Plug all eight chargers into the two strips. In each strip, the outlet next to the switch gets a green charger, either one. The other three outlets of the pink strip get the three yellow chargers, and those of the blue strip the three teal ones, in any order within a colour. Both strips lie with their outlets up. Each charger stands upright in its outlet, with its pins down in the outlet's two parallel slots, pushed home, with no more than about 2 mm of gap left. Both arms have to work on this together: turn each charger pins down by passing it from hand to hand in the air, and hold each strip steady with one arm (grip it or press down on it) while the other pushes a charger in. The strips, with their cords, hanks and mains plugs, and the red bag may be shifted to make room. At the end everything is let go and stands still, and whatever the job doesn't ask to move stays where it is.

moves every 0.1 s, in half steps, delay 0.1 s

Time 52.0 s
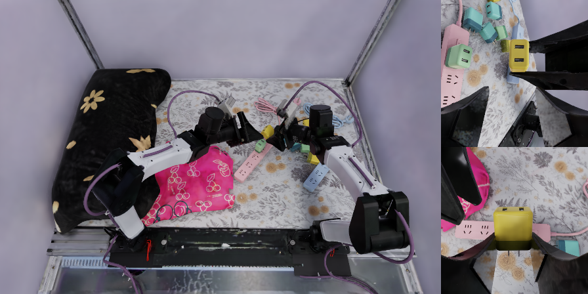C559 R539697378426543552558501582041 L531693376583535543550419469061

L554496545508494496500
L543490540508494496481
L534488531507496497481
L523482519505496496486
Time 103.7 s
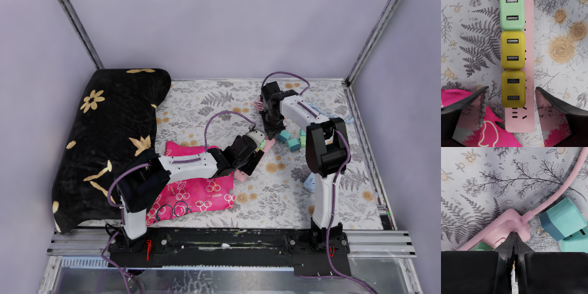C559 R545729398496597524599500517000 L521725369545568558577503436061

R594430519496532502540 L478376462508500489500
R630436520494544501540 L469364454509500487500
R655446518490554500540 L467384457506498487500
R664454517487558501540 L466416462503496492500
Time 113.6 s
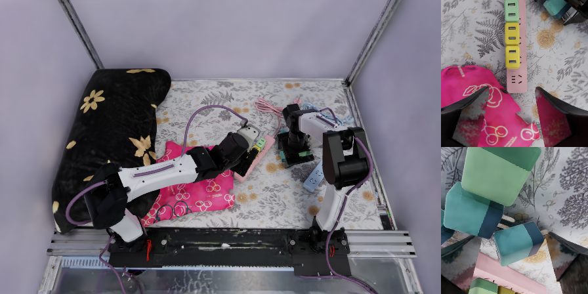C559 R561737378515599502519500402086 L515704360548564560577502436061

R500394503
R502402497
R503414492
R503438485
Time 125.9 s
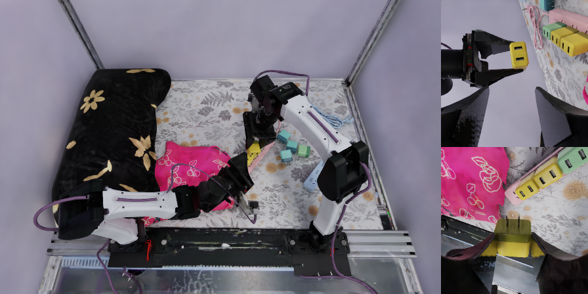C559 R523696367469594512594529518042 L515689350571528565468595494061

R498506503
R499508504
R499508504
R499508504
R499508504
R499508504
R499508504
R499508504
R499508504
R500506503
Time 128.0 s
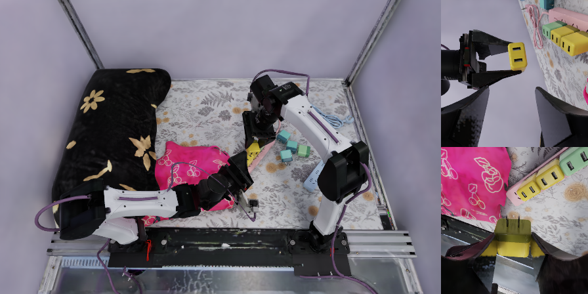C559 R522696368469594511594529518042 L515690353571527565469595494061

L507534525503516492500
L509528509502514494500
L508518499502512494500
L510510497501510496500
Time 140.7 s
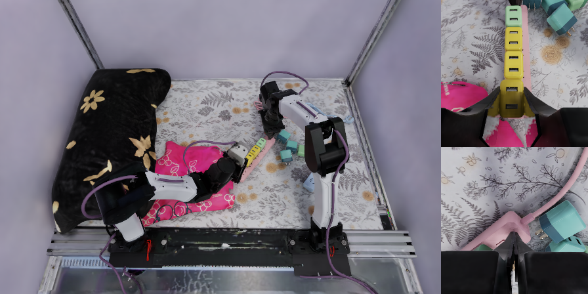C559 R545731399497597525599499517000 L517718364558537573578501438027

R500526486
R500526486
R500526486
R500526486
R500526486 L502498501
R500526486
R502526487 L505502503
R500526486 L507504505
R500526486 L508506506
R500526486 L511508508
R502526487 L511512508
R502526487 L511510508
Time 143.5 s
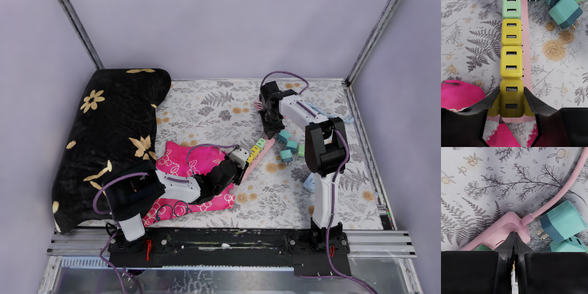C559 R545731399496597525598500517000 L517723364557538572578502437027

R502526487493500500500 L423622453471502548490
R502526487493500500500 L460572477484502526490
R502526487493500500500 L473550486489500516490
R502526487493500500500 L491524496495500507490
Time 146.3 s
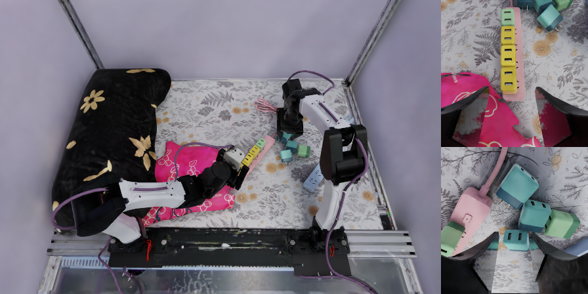C559 R566720390502597524599501487050 L512708354559538572576503436061

R654468412500580497511 L477484491
R647474415500576497500 L486486500500494497500
R644476416500574497500 L490480500500496493500
R616492428500560497500 L494474501501496491500
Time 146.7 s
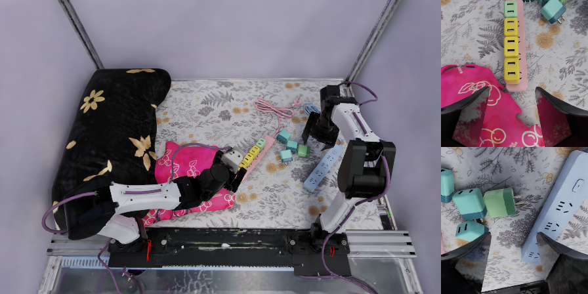C559 R593717377512597521585501447061 L509709353556541571577505436061

R590508438500550497500 L496472502502498490500
R550524457500530497500 L498472503502498490500
R523530477502518497500 L498478503503498492500
R510516492506510495500 L499488504
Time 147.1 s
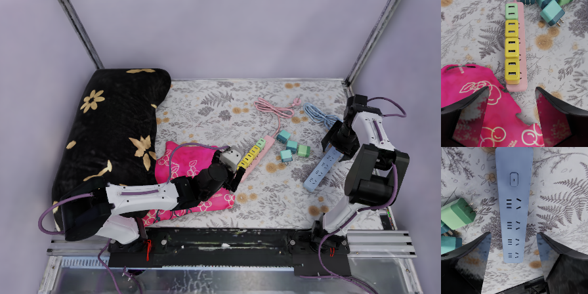C559 R601721370514598515576499435061 L509706353557539572577503437061

R509504501508508496500 L500496503
R506494502506506495500
R507490500506506495500
R505492496503506495500
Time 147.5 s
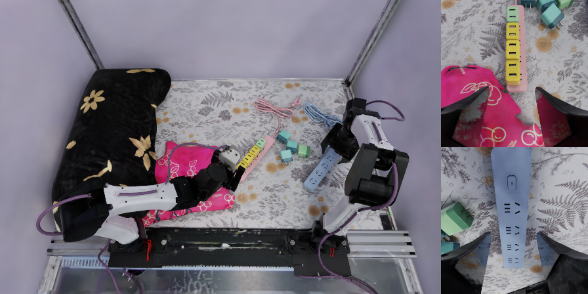C559 R601723371514598517575500434061 L509706353557539572578503437061

R505492496503506495500
R503492495503504495500
R503492495
R502494497
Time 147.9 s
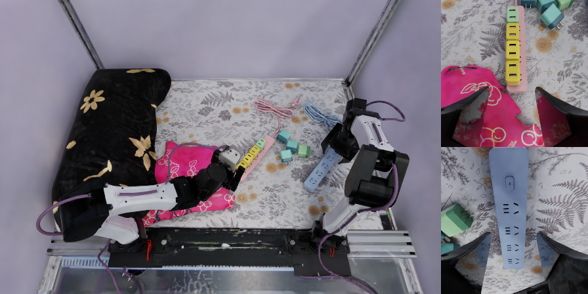C559 R602722371517597518574500432061 L509706353557538573578502437061

hold
hold
hold
hold
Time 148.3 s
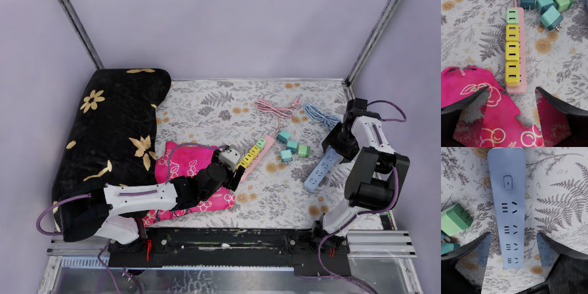C559 R602721371517597518574500432061 L509705353557538573578502437061

hold
R499508502
R498514503
R498530506499498502500
R499546509
R499562509499496502500
R498574510
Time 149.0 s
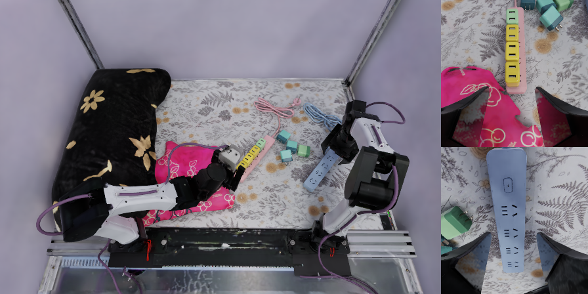C559 R602725371518597519574500432061 L509705353557538573578502437061

R498574510
R498566513
R500548514
R498536513
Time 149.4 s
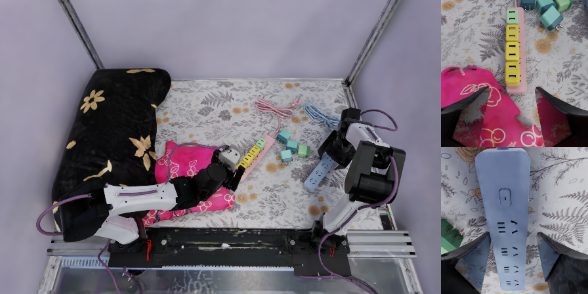C559 R602735370517597518574499432061 L509705353557538573578502437061

R499522512
R497518508
R495516504
R494516501495496504500
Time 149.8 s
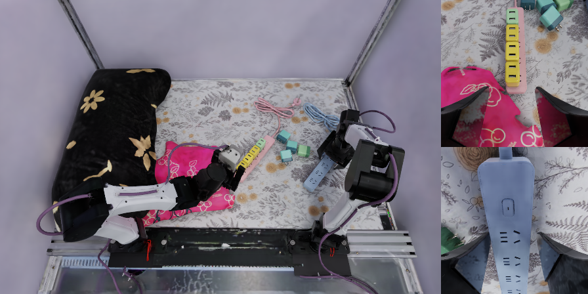C559 R603736372518596520574501432061 L509705353557538573578502437061

R494516498495496504500
R494516498495496504500
R496510499496496502463
R494504501499496502463
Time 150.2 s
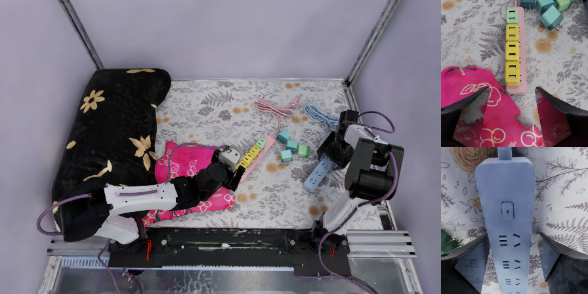C559 R602737372517597518574499432051 L509706353557538573578502437061

R496502502499498502474
R496502502499498502482
R496502502499498502481
R494502501499498502481
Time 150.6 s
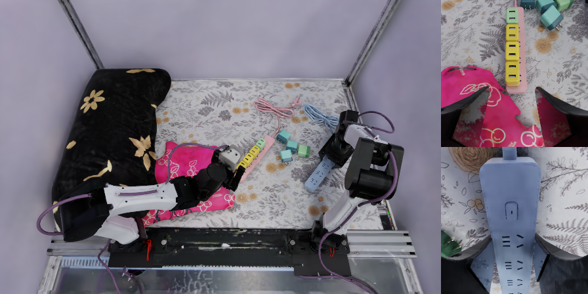C559 R602737372517597518574499433044 L509706353557538573578502437061

R496502502
R496502502
R496498502
R497496500
R489488495499502502490
R481482489
R460480474499510502490
R439476458499516502490
R423476439500524500490
R421476428500530500490
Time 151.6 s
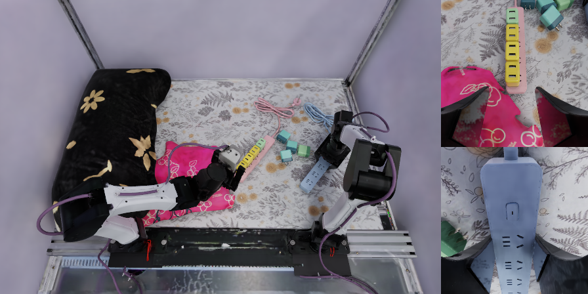C559 R594737369516597517574500432044 L509706353557538573578502437061

R427478427501536498490
R433480431502538497490
R446488441503538495490
R460494450502534494490
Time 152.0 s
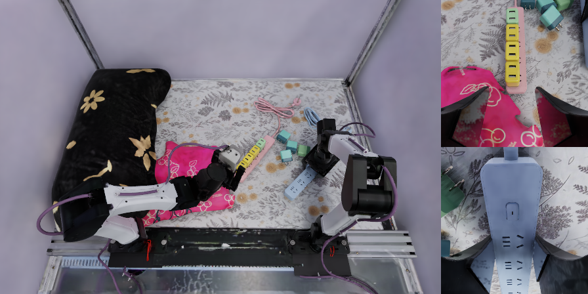C559 R581736359516598515567500426044 L509706353557538573578502437061

R481500465502530494490
R496502478503524492490
R506500485503518495490
R507500483501514496490
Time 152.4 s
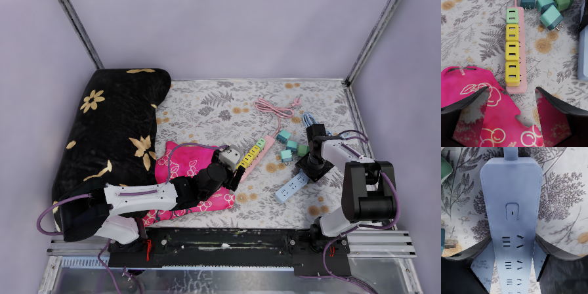C559 R577737357519597514561500421044 L509706353557538573578502437061

R508498481501510496490
R508498481500510497490
R508494481500508497519
R508492481498508496519
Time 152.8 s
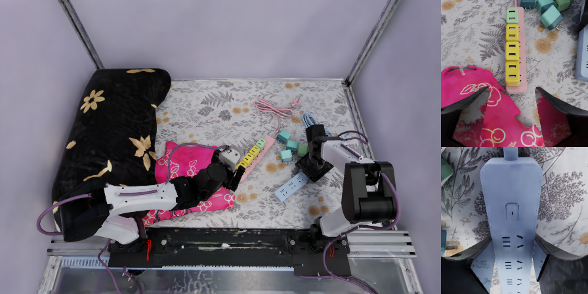C559 R577738357519597515560501420044 L509706353557538573578502437061

R508472481498508496517 L511496498
R509454487500506497500 L524492497499504502500
R510426502502512497500 L555482492499508502500
R511402522504520498500 L586464485497514500500
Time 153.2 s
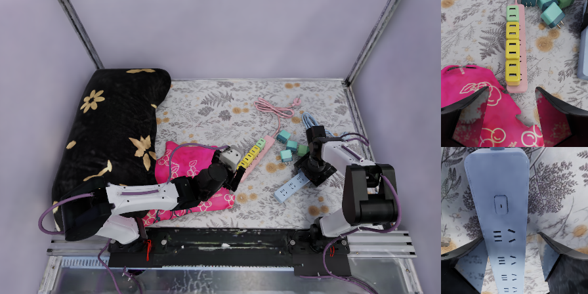C559 R577733354519598512558499418061 L512707353557540572577504437061

R515398552506542499500 L618444478497520498500
R522408567502562501500 L628440475496522499500
R527432580497586505500 L630446471494524501500
R533450589491604506500 L628454467492524504500
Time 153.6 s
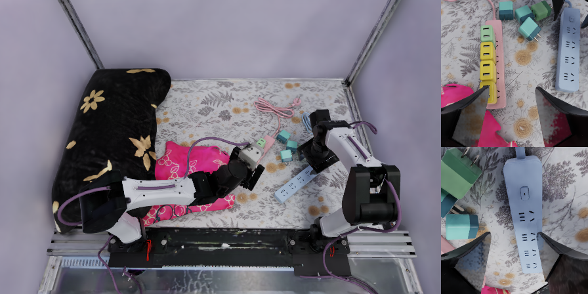C559 R578721365519598511541503409061 L529700351563540567572503431061

R531462588493608507500 L626458466493526507500
R528466586494608508500 L626458463493526507500
R525486559495590507500 L617460465493526507500
R519502540495572507500 L608464464493524507500
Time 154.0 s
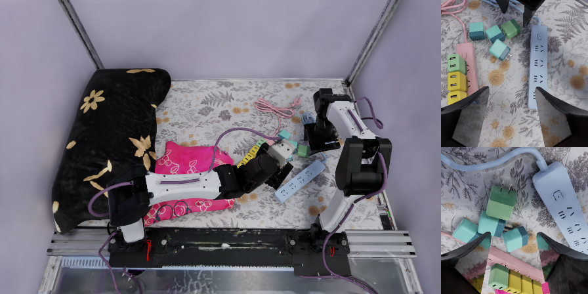C559 R581719383518598500492501400061 L551693348569542559564501423061

R514516512495548504500 L582472467494522508500
R510516502497530500500 L559478471496518509500
R510504502500520500500 L530488477497514508500
R512500501501514498500 L515490481498510506500
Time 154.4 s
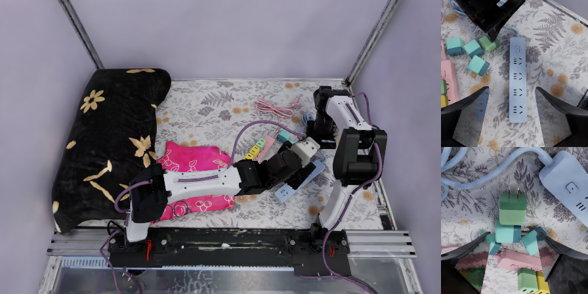C559 R581722384516599496479499402061 L560692346571545554560501420061

R513498499500510500500 L506490485499508504500
R513498499500508500500 L508486486499508502500
R511498498500506500500 L509482487500508500500
R511498498498506499500 L512480486501506498500
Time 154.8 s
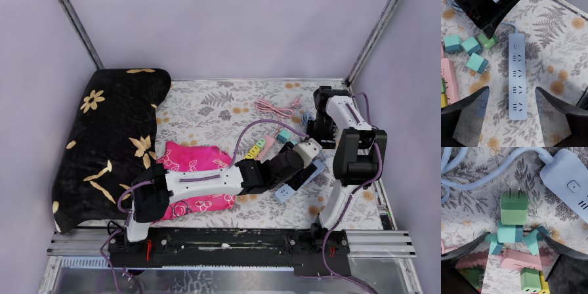C559 R582722384516599496477499403061 L559693346570548553559502419061

R511498498 L511480488502506497500
R507498497 L509490491
R504498498 L503498495
hold
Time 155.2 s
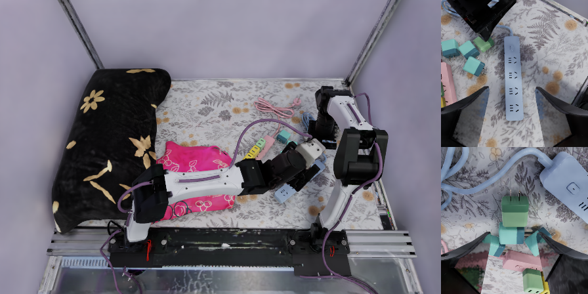C559 R583722384516599495475499403061 L561690344572546551557502418061

hold
hold
hold
R502496501
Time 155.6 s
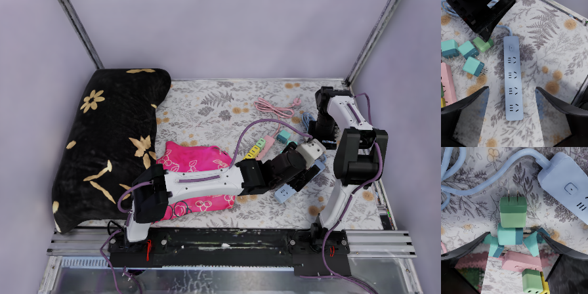C559 R583722383516599494475498403061 L561690344573546551557502418061

R502496504
R502498504
R502498504
hold
